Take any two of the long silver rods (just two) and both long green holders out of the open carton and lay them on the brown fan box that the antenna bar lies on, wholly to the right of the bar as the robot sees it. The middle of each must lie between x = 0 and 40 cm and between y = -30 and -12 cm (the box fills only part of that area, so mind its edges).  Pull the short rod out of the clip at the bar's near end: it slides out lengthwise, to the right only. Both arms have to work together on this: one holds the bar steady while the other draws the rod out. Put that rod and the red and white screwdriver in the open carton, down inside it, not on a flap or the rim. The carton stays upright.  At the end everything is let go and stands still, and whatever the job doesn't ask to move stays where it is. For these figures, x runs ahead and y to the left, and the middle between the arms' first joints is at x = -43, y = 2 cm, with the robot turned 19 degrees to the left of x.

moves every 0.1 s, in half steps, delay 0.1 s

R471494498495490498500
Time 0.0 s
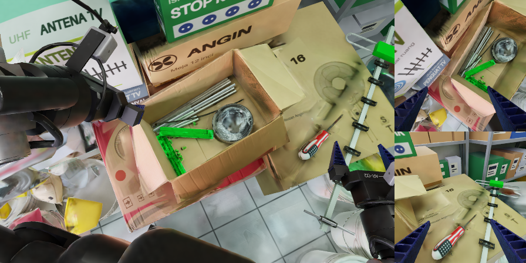C574 R598648286507530595600501492104e578655165 L463620306524585547588502452103e385571263

R439488497487480495500
R404478497481466491500
R378472496478458490500
R370470495475456489500
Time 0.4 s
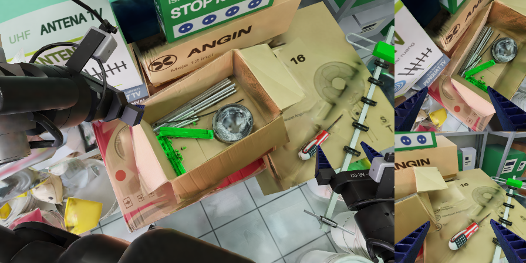C574 R583645285491541591599498511104e586648168 L463620306524585547588502452103e385571263

R368472494475454487500
R370470495476454487500
R370472495475454487500
R374476502476452487500
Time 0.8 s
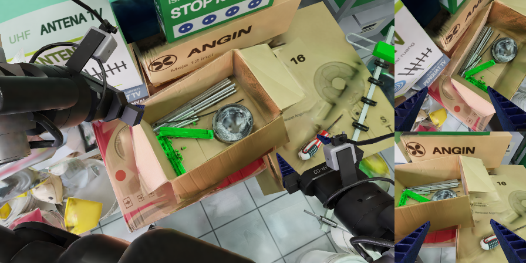C574 R554640284466558574590497544104e599632185 L463620306524585547588502452103e385571263

R377478509477450484500
R388488524479448483488
R398494537483446481488
R409506547485446481480
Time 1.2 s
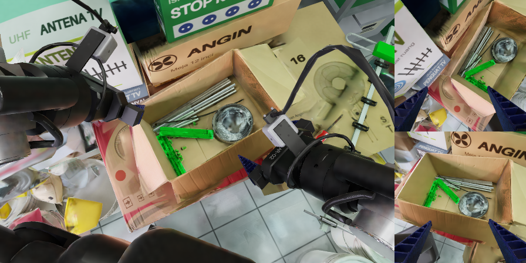C574 R530637287451573547567497574096e599617215 L463620306524585547588502452103e385571263

R417508555489444481486
R423522559489446481479
R426532560489446481485
R433566552488456483480e408470572
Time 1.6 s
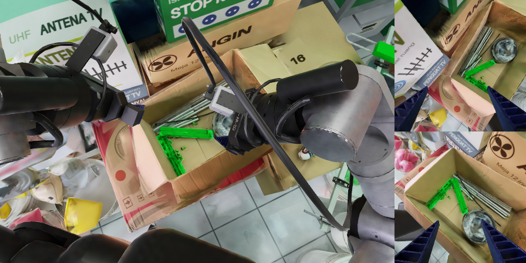C574 R512640298448583519529496596070e582612241 L463620306524585547588502452103e385571263

R439592545490466487487e416488553
R461618526494482492489
R472628510498496496495
R487608499497500499495
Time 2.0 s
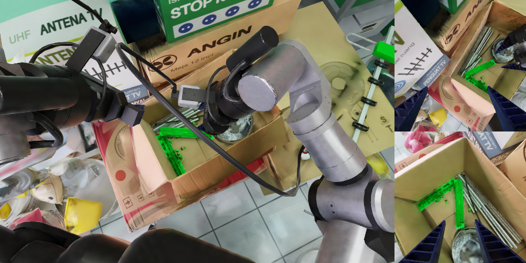C574 R501660305452588505509499600051e567612251 L463620306524585547588502452103e385571263

R487580495
R496540500
R499514498
hold
